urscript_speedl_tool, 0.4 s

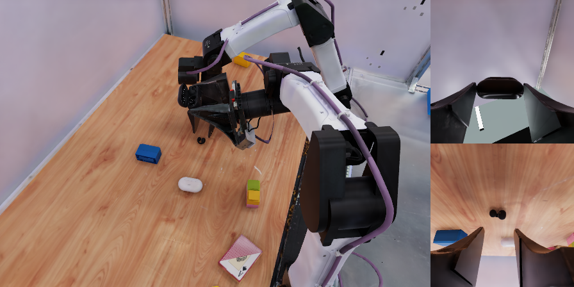R -34 658 558, -8 98 -19, 93 1 -36, 46. L -33 408 423, -97 24 -2, 0 -4 -100, 68. Camera 700, 0 79 61, 100 0 0

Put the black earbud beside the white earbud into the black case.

speedl(in_tool([0.008, -0.008, 0.036, -0.01, -0.01, -0.08]), a=5) # right
rq_move(123) # right
speedl(in_tool([0.000, 0.000, 0.000, 0.00, 0.00, 0.00]), a=5) # left
rq_move(107) # left
